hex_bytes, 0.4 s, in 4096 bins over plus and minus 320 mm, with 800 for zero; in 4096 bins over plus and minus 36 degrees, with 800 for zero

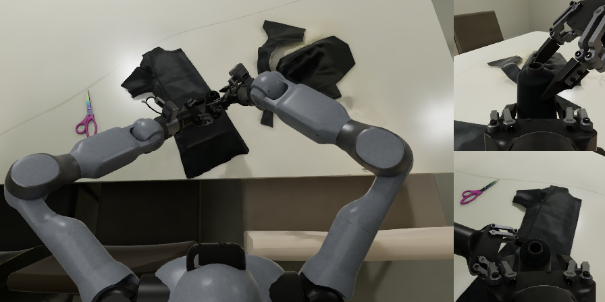R -49 1029 666, -53 74 40, 60 0 80, 71. L -53 1080 670, 66 43 61, 68 1 -74, 63. Camera 1259, -1 91 41, 100 1 0

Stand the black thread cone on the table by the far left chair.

8017FE7737F4806808011800800800800800800C13
